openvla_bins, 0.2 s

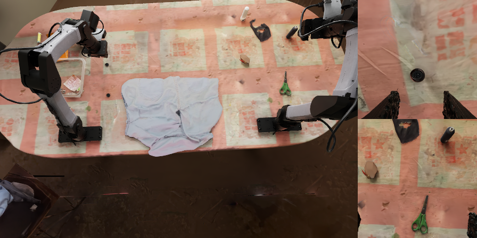R 494 -322 801, -1 -23 97, 100 -7 -1, 94. L -370 -310 1051, 5 13 99, 100 6 -6, 38. Camera 1010, -1 -25 -97

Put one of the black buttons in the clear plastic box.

128 128 128 128 128 128 255 128 128 128 128 127 128 103
